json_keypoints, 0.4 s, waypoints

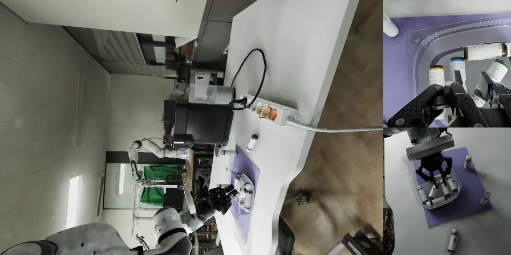R 581 62 53, 25 -53 -81, -96 -23 -15, 29. Camera 50 -497 308, 88 47 -10, -7 -9 -99
{"arm": {"points": [550.1, 125.2, 149.9, 604.2, 67.6, 56.3, 557.1, 56.3, 48.8]}}

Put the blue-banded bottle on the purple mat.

{"arm": {"points": [562.9, 122.9, 122.2, 618.6, 63.8, 30.6, 572.8, 51.2, 23.5]}}
